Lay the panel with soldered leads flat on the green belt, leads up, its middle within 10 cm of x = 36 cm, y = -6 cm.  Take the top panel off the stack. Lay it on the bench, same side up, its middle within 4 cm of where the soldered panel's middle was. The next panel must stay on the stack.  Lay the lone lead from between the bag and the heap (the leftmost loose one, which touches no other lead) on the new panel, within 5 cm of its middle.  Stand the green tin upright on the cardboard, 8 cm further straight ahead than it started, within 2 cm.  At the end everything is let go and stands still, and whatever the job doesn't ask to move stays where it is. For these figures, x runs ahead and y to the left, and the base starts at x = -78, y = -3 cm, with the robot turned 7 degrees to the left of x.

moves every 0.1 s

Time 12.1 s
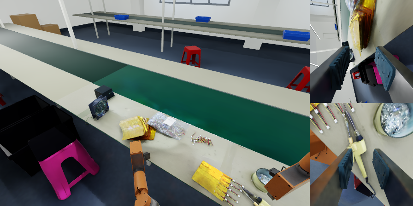C538 R607651304500600500593500536029e674545279 L476653355481541589508591460035e444654234 E500537

B512486517
B512486518
B512486518
B512485517
B512485517
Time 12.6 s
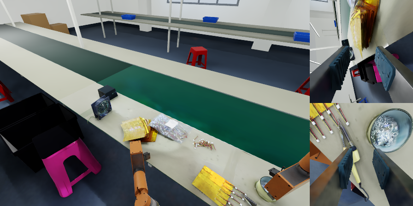C538 R608648307500600500593500537029e675542283 L477649356480541589509591460035e446650236 E500537

B512485517
B509489513
B506493508
hold
hold
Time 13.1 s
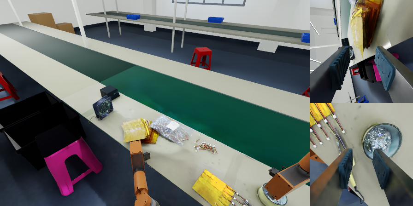C538 R605649306500600500593500537029e672544282 L474651356481541589508591460035e442652236 E500537

hold
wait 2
R501511501500500499493
R501522502501500499493
R500532500
R500539500
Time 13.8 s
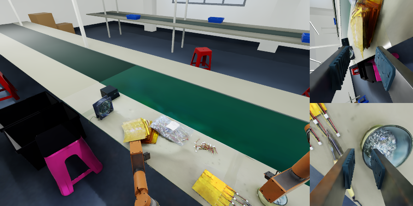C538 R605659307500600502593499537023e670547285 L474651356481541589508591460035e442652236 E500537

R500530499
R501518498
R501509499
R500503499
hold
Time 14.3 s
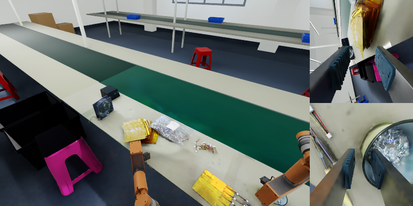C538 R605667306500600501593499537023e669551289 L474651356481541589508591460035e442652236 E500537

hold
hold
R500500500500500500477
R500499500500500500477
R500500500500500500487
hold
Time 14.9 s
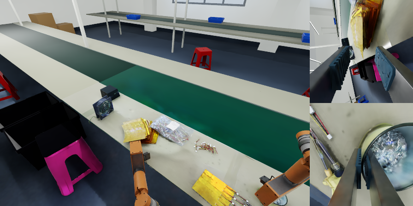C538 R605666307500600501593499537005e669551288 L474651356481541589508591460035e442652236 E500537

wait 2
R501492501
R502484502
R508486511
R514490520
R522495528
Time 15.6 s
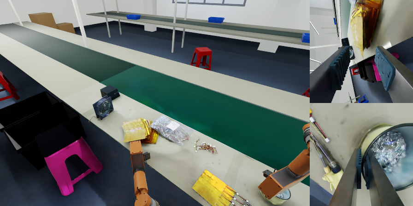C538 R608662310500600500593500537004e671548285 L474651356481541589508591460035e442652236 E500537

R526498533
R522504527
R516509520
R508511510
R503512503
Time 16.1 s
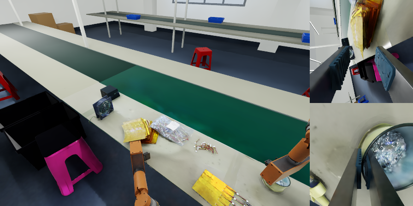C538 R618665323501600501593499536004e672549284 L474651356481541589508591460035e442652236 E500537

R500507500
hold
hold
hold
R500500500500499500514 L500500500500500500495
R500500500500499500512 L500500500500500500495
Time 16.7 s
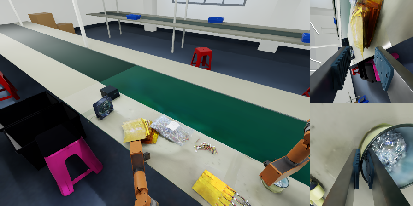C538 R618666323500600501593499536012e671550284 L474651356481541589508591460031e442652236 E500537

R500500500500500500507
hold
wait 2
R500490499 L499503505
R500480499 L498505510
R494476499500498500500 L495508516
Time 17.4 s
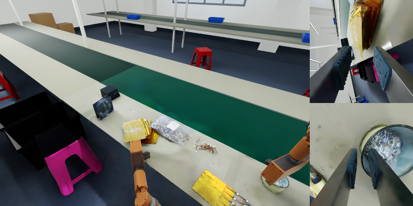C538 R617661322501600500593499537016e671548284 L474652359481542589508591459030e442652238 E500537

R489477497500497500500 L494511519500499499500
R473489490500493500500 L493511520
R459500483500489500500 L494510520
R449505478500486500500 L494509518e490502521
R445507476500484500500 L495508517e489502520
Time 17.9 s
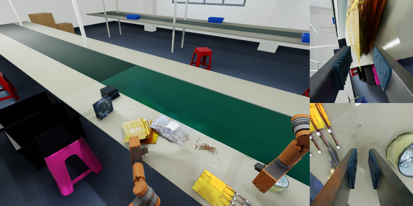C538 R602658316501600501586499550016e666547292 L471658368481542589510591459030e439653245 E500537

R445508475500484500500 L495506516
R445508475500485500500 L496506514
R455512480499487500500 L497506513
R466517485499490501500 L497505512
R482517491500495500500 L498504510
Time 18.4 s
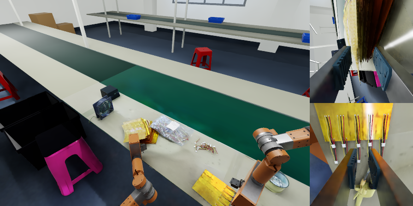C538 R576664305500600501571499570016e645554314 L469662375480542589509591459030e436653251 E500537

R493515495 L498503508
R498508498 L499501504e496500508
R500502499 Le496500506
hold
hold
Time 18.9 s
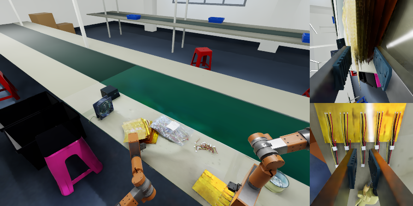C538 R575667304501600501571499571016e643557316 L468662377480542589509591459030e435653253 E500537

hold
R500506500 L499501502
R501513500 L499502503
R501513499 L499501503
R501511499 L499501504
R501509500 L499502503
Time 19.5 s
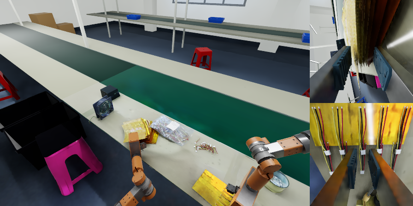C538 R576672304501600501571499571016e642560316 L468663378480542589509591459030e435653254 E500537

R500507500 L499501502
R500503500
R501501500
R501501500
hold
R500500500500500500484
R500500500500500500484
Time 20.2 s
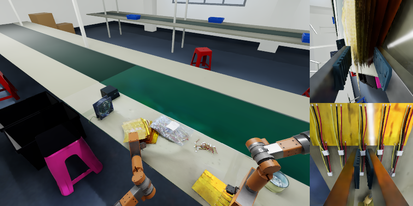C538 R575673304500600500571500571007e642561316 L468663379480542589509591459030e434653255 E500537

R500500501500500500493
R500500500500500500493
R500500500500500500493
R495498506 L501499498
R490497511 L501498496
R489498512 L501498496
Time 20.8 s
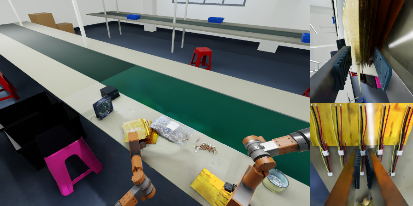C538 R573673306501600500571499571007e641561317 L468663379480542589510591459030e434653255 E500537

R489499512 L501498496
R493499507 L501499497
R497499502
hold
hold
hold
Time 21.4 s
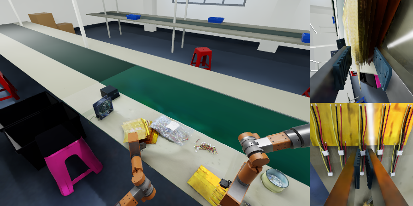C538 R571672309501600501571499570007e638561319 L468662378480542589510591459030e434653254 E500537

L500500500500499500470
L500500500500499500470
L500500500499500500480
L500499500500500500492
L500500500500500500494
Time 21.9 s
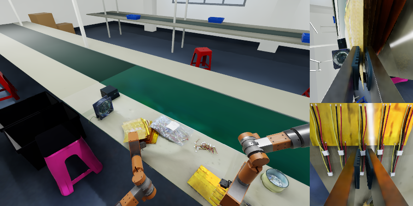C538 R571672309501600501571499570007e638560319 L468661378480541589510591460006e435652254 E500537

L500501500499500500494
L500500500500500500494
R500494500 L500491500502500501494
R500488500 L500483500503500501494
R500480501 L500475500505500501495
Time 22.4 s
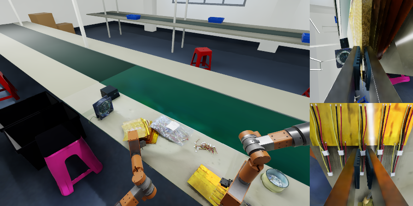C538 R571669309501600500571499570007e639558319 L468656378479538590509592463004e435652254 E500537

R500475501 L500469501506500501500
R500476501 L500468501506500501500
R500478501 L500469500506500501500
R500484501 L500477500504500501500
R500489502 L500485500503500501500
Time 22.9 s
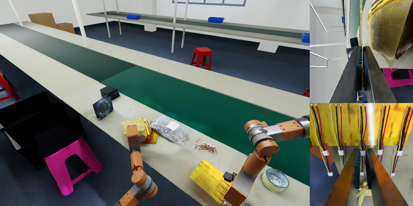C538 R571658309501600500571499570007e640551317 L468644377479530593507595470001e436652255 E500537

R500495501 L500492501
L500497501
hold
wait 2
R504500509500504500493 L508496495500506500499
R508500519500508500493 L517493489500513500499
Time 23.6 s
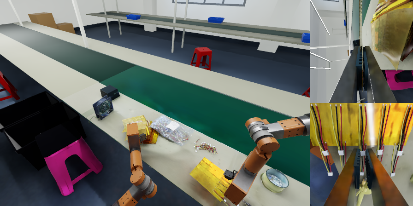C538 R572658311501600500574499568007e642550316 L470641376484529594505596472001e433653255 E500537

R515501535500516500493 L531492480500523500499
R520502547500521500493 L542493473500531500499
R523502554500523500493 L544495469500533500499
R523501556500524500493 L543497469500534500499e457505503
R523502555500524501493 L544499470500535501499e456500514
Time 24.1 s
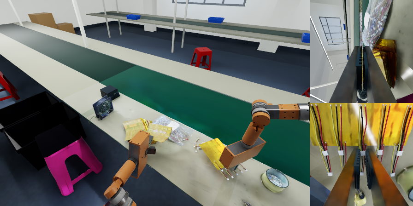C538 R581658335501600500592499538007e647551312 L492639363535530589490595471001e415657252 E500537

R523502555500524501493 L543499470500534501499
R523502555500524500493 L544499470501535501499
R522502555500524500493 L543499471501535501499
R522503555500524500493 L543503471501534501499e465471559
R522503555500524500493 L544506471501534501499e477463562
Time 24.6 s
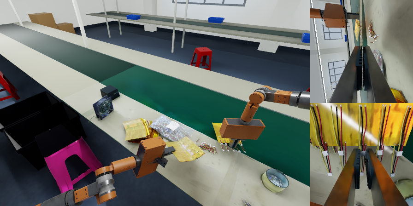C538 R595659368500600500599500489007e644556315 L520640343585531542473595485001e391645281 E500537

R522503554500524500493 L544511472502533502499
R521503552500523500493 L545517472502533502499
R516513541500518500493 L544520473501530501499e533477536
R511522531500513500493 L547524469500530501499
R505527517500508500493 L541524473500525500499e552490517
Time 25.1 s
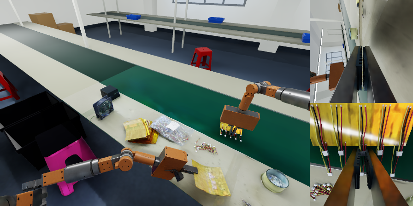C538 R604666390500600500590500457007e632564322 L542653328593534491466594503001e399632303 E500537

R502529507500504500493 L534522480501520500499e554502500
R500524501 L519517490500510500499
R500517500 L508513497
R499508499 L502507500e509510488
R500502500 L501502499e506509489
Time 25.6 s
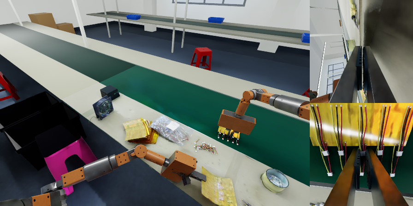C538 R604674391500600500589500455007e629570323 L549659324591534478467594509001e413634301 E500537

hold
hold
hold
hold
R500500500500500500514 L500500500499500500540
R500500500500500500511 L499500500499500500540
